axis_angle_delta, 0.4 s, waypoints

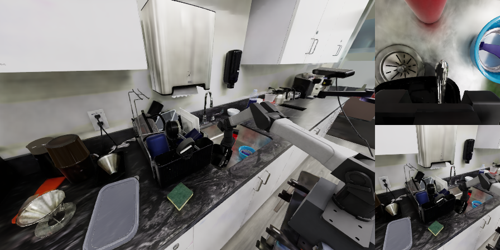R 496 -115 41, 5 -23 -97, -93 -36 3, 30. Camera 84 463 620, 75 -47 -47, -53 -84 -1

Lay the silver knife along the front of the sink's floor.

position: 0.0 -0.8 0.0; rotation: 0.32 -0.67 0.68 0.7; gripper: 0.0
